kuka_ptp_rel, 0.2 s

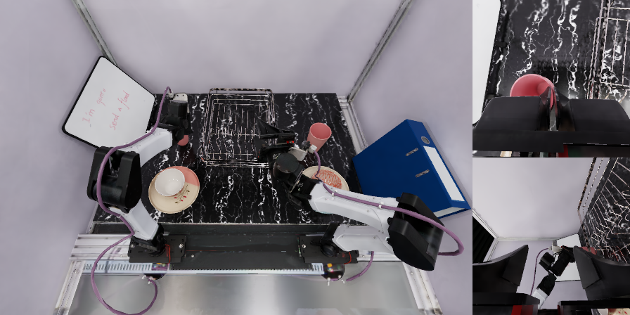R joints 53 72 35 36 48 91, 310 -57 287, 100 9 1, 0 1 -100, 86. L joints -14 100 65 -4 -18 -10, 463 244 125, 79 12 -60, 11 -99 -5, 5. Camera -121 11 854, 51 1 -86, 0 -100 -1

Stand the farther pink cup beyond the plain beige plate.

R: GRIP(86.9)
L: PTP_REL {A1 -0.06, A2 -0.03, A3 -0.25, A4 0.22, A5 -0.06, A6 -0.04}
L: GRIP(0.0)
